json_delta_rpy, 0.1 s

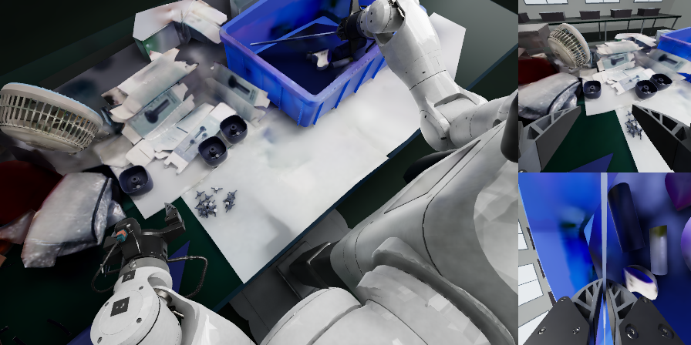R 540 -497 172, 67 -25 -69, -61 34 -72, 2. L 356 317 220, 79 -19 -59, -24 -97 -1, 90. Camera 108 203 746, 31 -25 -92, -63 -78 0

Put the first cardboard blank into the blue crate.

{"right": {"position": {"x": -0.9, "y": -0.4, "z": -4.1}, "rotation": {"roll": 0.7, "pitch": 0.9, "yaw": -0.3}, "grip": 0.00}}
